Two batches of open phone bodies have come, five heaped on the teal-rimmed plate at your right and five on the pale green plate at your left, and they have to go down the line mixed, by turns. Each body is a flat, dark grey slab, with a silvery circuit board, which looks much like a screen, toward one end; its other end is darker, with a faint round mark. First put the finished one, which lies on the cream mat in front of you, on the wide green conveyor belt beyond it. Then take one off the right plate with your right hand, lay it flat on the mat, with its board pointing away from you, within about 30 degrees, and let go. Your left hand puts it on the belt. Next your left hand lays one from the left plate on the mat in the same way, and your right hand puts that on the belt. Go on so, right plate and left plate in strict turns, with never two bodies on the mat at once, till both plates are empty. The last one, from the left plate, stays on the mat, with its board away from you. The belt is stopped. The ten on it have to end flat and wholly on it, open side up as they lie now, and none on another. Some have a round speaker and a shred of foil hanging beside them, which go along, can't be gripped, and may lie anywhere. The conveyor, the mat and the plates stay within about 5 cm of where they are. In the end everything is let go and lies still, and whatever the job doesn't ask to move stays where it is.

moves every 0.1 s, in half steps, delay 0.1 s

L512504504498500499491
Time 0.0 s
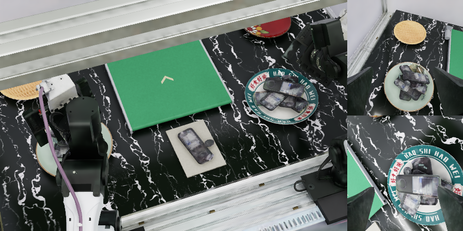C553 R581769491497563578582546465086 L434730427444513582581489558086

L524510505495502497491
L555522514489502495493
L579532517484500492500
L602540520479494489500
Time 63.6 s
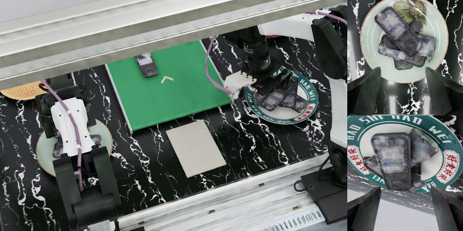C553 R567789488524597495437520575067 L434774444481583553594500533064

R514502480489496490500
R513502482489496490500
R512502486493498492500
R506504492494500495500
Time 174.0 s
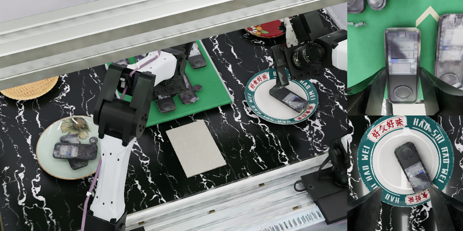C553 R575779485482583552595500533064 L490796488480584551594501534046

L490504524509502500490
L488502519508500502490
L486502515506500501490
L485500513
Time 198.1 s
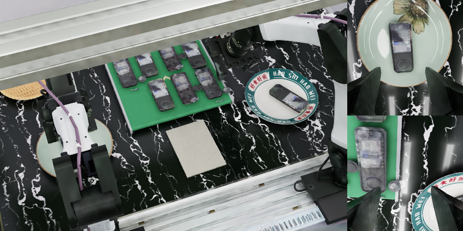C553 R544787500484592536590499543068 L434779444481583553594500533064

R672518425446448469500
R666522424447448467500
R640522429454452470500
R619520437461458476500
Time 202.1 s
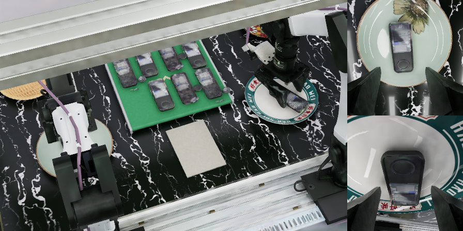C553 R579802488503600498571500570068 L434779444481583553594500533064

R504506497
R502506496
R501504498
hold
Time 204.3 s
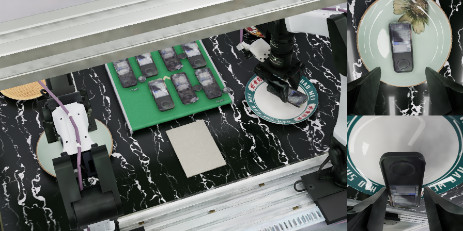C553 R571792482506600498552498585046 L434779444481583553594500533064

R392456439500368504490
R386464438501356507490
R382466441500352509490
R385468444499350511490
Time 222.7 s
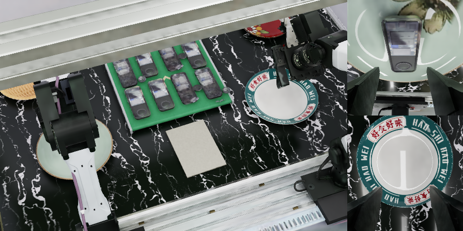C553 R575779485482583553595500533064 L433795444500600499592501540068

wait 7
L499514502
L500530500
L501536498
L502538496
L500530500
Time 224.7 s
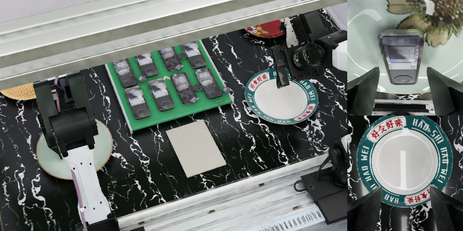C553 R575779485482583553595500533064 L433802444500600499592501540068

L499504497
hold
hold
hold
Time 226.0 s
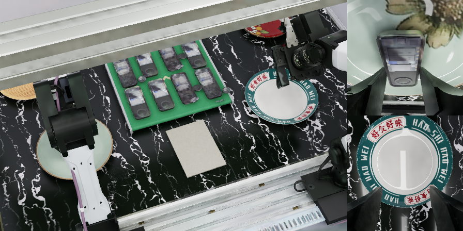C553 R575779485482583553595500533064 L433802444500600499592501540046

L501484503
L501462503
L501442503
L520426505
L540418504
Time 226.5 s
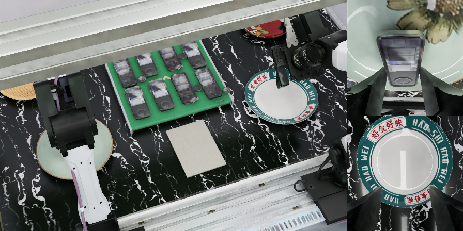C553 R575779485482583553595500533064 L434798444501600496592501540046

L586424503504502502490
L624426506505502503490
L657436509508502502490
L670448509508498502490
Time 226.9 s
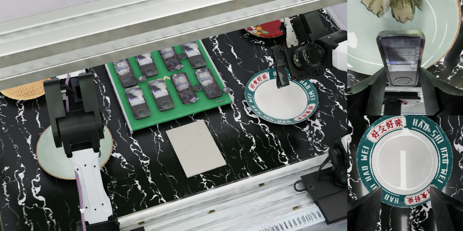C553 R575779485482583553595500533064 L453792445500600495594502534046

L675464507508494502490
L674472509509492500490
L672482514509490500490
L670494518510490498490
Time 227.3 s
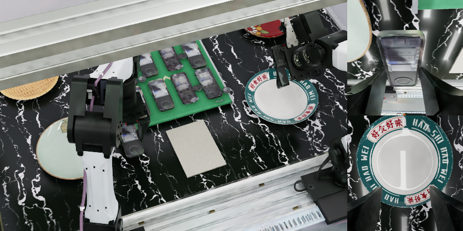C553 R575779485482583553595500533064 L477790446499600497596502530046

L655510517505488498490
L641518513503488499490
L619514517505488498490
L606506522506488496490
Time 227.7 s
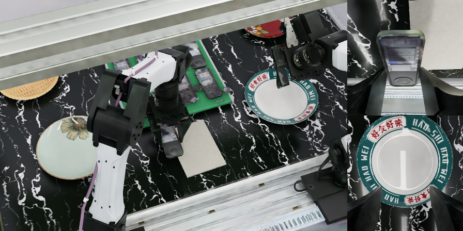C553 R575779485482583553595500533064 L500794446498600496596503529046

L584508520508490497490
L567512518506490496490
L543522513506492496490
L530526513506494496490
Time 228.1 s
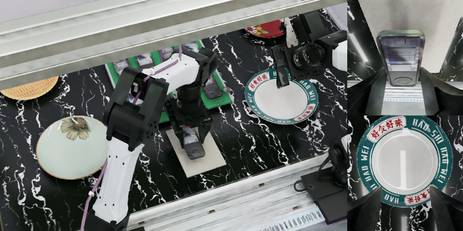C553 R575779485482583553595500533064 L510799447498600496595503532046

L520524514507496495490
L514524512506498496490
L509522504
L507520499
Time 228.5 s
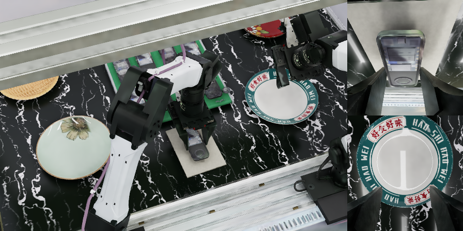C553 R575779485482583553595500533064 L512802449499600498594502533046

L505514498
L505508498
L505506498
L504504496
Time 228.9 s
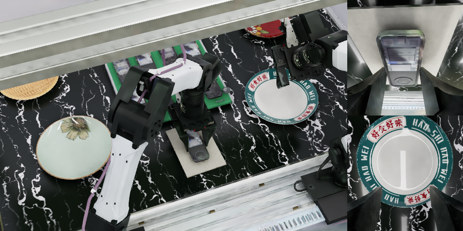C553 R575779485482583553595500533064 L512803449499600498594501533046

L503504495
L503502495
hold
hold
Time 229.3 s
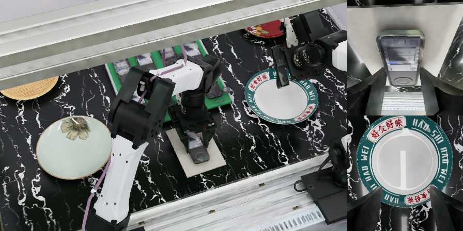C553 R575779485482583553595500533064 L512804448499600498594502533046

hold
hold
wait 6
L502496501501500498519
L502496501501500498519
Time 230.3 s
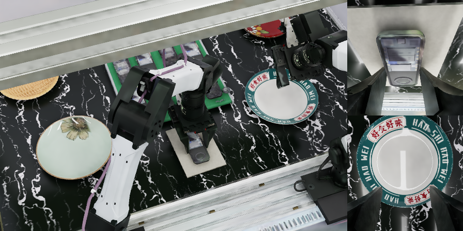C553 R575779485482583553595500533064 L512804448499600498594501533054

L502492501502500501518
L500486504
L497470505
L497454505
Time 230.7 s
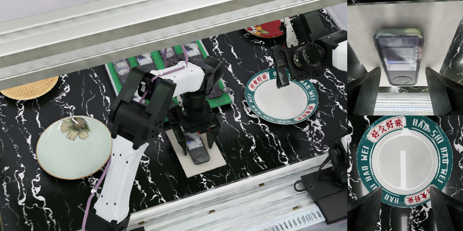C553 R575779485482583553595500533064 L513804448499600498595501532064

L489430508
L480408508
L447398507
L416398503
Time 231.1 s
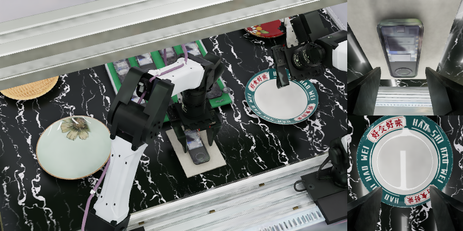C553 R575779485482583553595500533064 L512797447500600499595501532064

L367412498
L333430490
L312450478494502504500
L310460472491506504500
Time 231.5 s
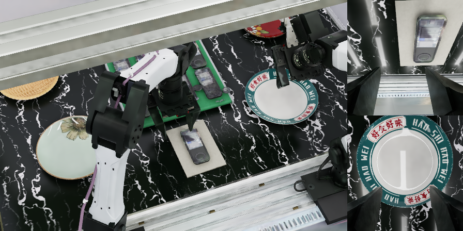C553 R575779485482583553595500533064 L489785448501600502593498538064

L314468474492510503500
L317472473495514502500
L319478472495514502500
L318482470495516502500
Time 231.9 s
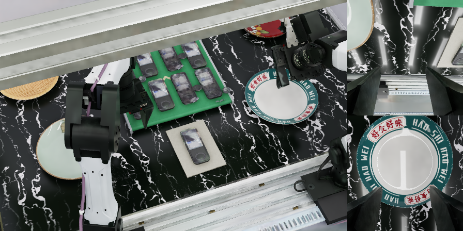C553 R575779485482583553595500533064 L464782447501600502592499540064

L335484471495516502500
L351486472495516502500
L390484478496516500500
L419484488497516501500
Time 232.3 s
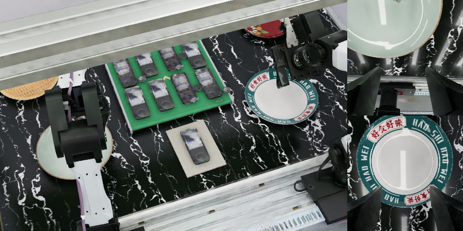C553 R575779485482583553595500533064 L441781443500600500592499539064

L452486498497514501500
L471490499496512500500
L483494498494508499500
L485496499494504499500
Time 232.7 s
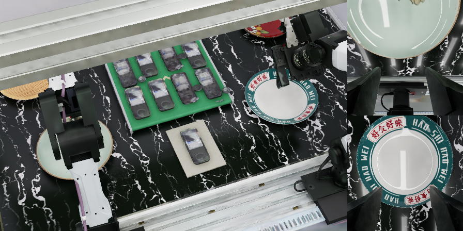C553 R575779485482583553595500533064 L437780443500600502594499534064

L485498499
L485498499
L485498499
L490498497
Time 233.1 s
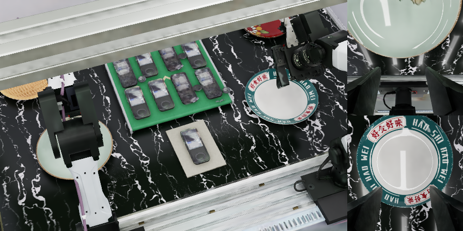C553 R575779485482583553595500533064 L435779443501600500594500533064

L495498497
hold
hold
hold
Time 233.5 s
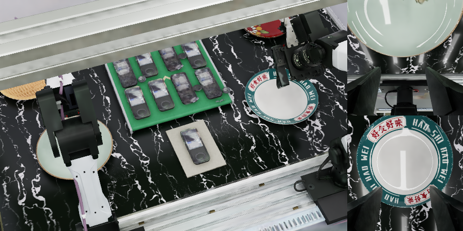C553 R575779485482583553595500533064 L435779443501600499594500533064

hold
hold
hold
hold
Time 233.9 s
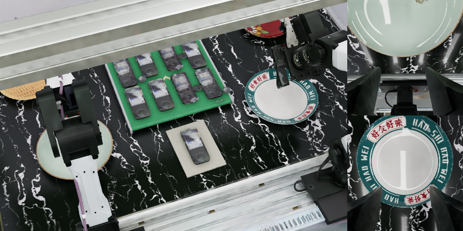C553 R575779485482583553595500533064 L435779443501600499594500533064

hold
hold
hold
hold
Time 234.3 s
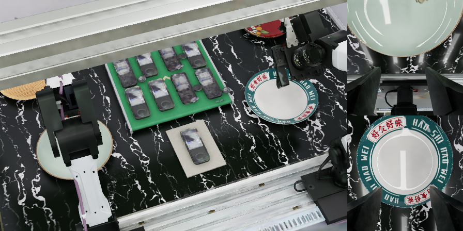C553 R575779485482583553595500533064 L435779443501600499594500533064

hold
hold
hold
hold
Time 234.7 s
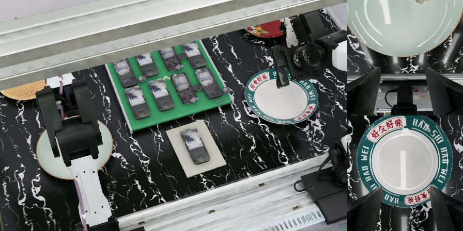C553 R575779485482583553595500533064 L435779443501600499594500533064

done
